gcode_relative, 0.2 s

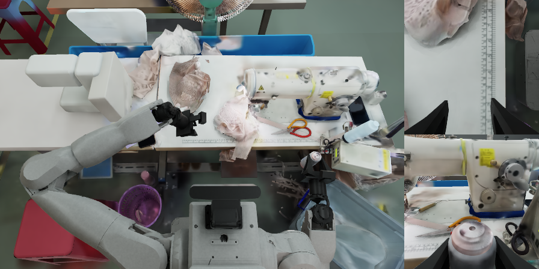R 335 -376 115, 99 -10 2, -10 -100 1, 42. L 480 92 73, 7 -50 -87, -100 -3 -7, 43. Camera 24 49 1002, 42 1 -91, 0 -100 -1

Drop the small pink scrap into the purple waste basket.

T1 G91 G1 X0.0 Y0.0 Z0.0 A0.0 B0.0 C0.0 S27.0
T2 G91 G1 X-5.5 Y48.8 Z-8.3 A4.8 B1.1 C-2.1 S49.0
